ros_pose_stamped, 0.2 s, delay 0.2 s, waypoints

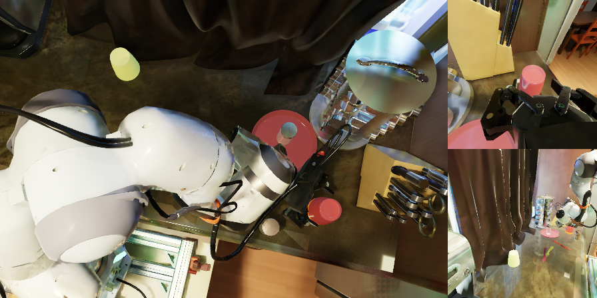R 239 -556 74, -24 -79 -57, -96 29 0, 88. Camera 146 -314 1024, 20 4 -98, 22 -98 0
pose: {position: {x: 0.2391, y: -0.5556, z: 0.0742}, orientation: {x: 0.530, y: -0.710, z: 0.277, w: 0.373}}
gripper: {position: 0.0876}

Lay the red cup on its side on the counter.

pose: {position: {x: 0.2380, y: -0.5784, z: 0.0582}, orientation: {x: 0.528, y: -0.712, z: 0.277, w: 0.372}}
